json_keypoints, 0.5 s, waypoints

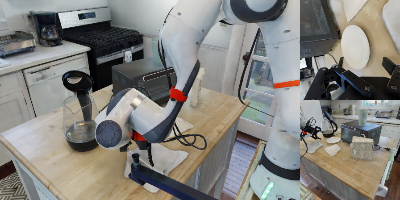R 530 149 74, 46 -67 -58, -35 46 -82, 88. Camera 35 673 611, 51 -71 -48, -81 -59 0
{"arm": {"points": [474.5, 229.5, 143.3, 548.7, 123.7, 118.2, 511.1, 173.5, 29.9]}}

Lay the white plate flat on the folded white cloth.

{"arm": {"points": [478.3, 230.1, 145.4, 553.4, 124.9, 120.5, 516.8, 175.3, 32.1]}}
